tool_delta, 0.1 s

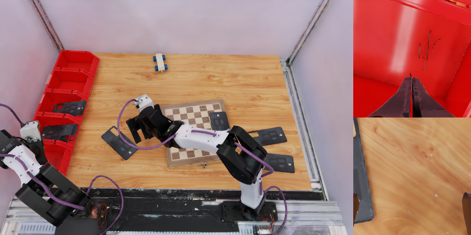R -120 905 461, -52 62 59, 80 10 59, 91. L -495 920 331, -11 87 47, 98 1 22, 1. Camera 992, 1 87 49, 100 -1 0

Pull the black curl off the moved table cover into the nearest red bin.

R484534475496487508501 L501501504497501502527
